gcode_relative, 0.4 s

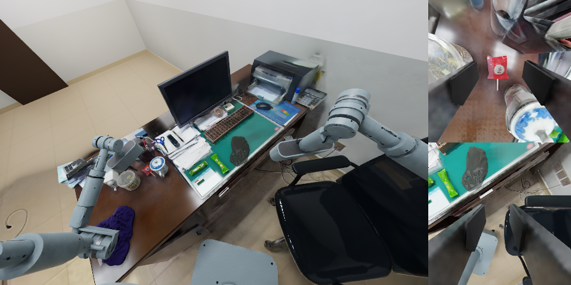R 597 -134 242, 32 11 -94, 33 -94 0, 36. L 541 600 76, 19 10 -98, 90 -42 13, 70. Base. Head 14 54. Camera 261 12 777, 56 22 -80, 21 -97 -12

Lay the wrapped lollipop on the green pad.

T1 G91 G1 X0.0 Y0.0 Z0.0 A0.0 B0.0 C0.0 S35.9
T2 G91 G1 X1.9 Y-4.6 Z-52.7 A0.0 B-0.1 C-0.4 S69.4
